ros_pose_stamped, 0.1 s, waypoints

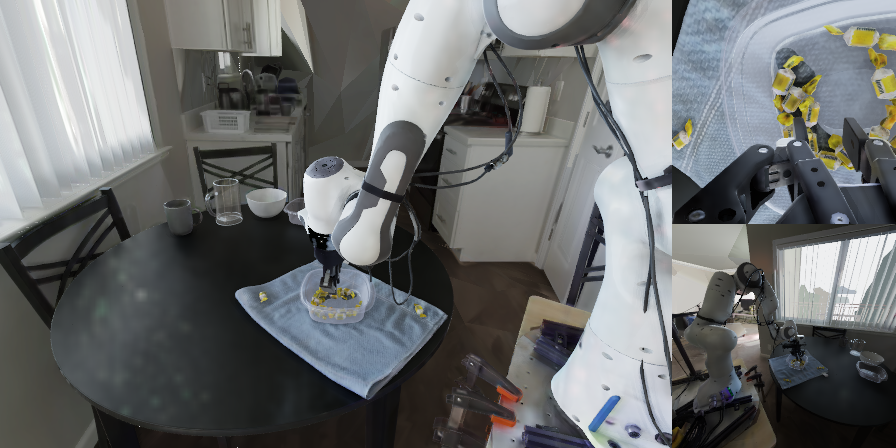R 539 -25 63, 13 -31 -94, -35 87 -34, 28. Camera 139 569 548, 51 -76 -41, -83 -56 2
pose: {position: {x: 0.5391, y: -0.0255, z: 0.0633}, orientation: {x: -0.187, y: 0.967, z: -0.166, w: 0.037}}
gripper: {position: 0.0283}

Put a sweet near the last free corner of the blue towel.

pose: {position: {x: 0.5500, y: -0.0381, z: 0.0302}, orientation: {x: -0.200, y: 0.965, z: -0.169, w: 0.035}}
gripper: {position: 0.0273}
